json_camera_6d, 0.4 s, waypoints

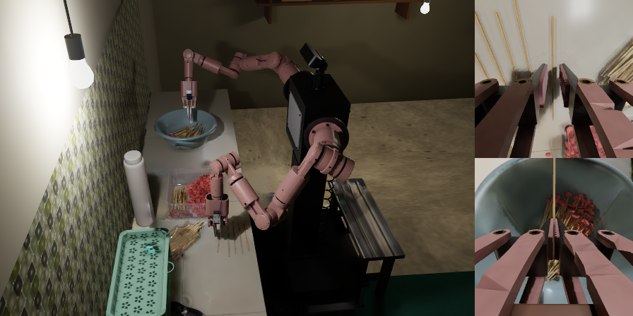R -259 -225 2316, 0 99 14, -99 2 -12, 1. L -77 304 1744, 0 82 57, -100 -2 3, 15. Camera 1282, 0 -83 -56
{"right": {"position": [-0.259, -0.225, 2.316], "rotation": [0.125, 0.136, -0.983, -0.992, 0.017, -0.124], "gripper": 0.001}, "left": {"position": [-0.077, 0.304, 1.744], "rotation": [-0.040, 0.571, -0.820, -0.999, -0.024, 0.033], "gripper": 0.015}}

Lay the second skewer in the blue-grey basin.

{"right": {"position": [-0.275, -0.202, 2.406], "rotation": [0.116, 0.140, -0.983, -0.993, 0.016, -0.115], "gripper": 0.000}, "left": {"position": [-0.077, 0.304, 1.744], "rotation": [-0.048, 0.569, -0.821, -0.999, -0.028, 0.039], "gripper": 0.016}}
